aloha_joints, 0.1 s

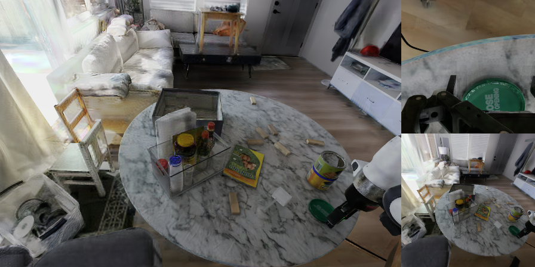R joints -17 4 3 -167 4 172 -4, 323 -87 18, 0 0 -100, 25 97 0, 88. Camera 396 480 596, 56 -53 -63, -64 -77 7
[-0.290, 0.061, 0.044, -2.914, 0.067, 3.002, -0.073, 1.00]

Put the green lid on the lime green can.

[-0.287, 0.123, 0.050, -2.880, 0.070, 3.024, -0.073, 1.00]
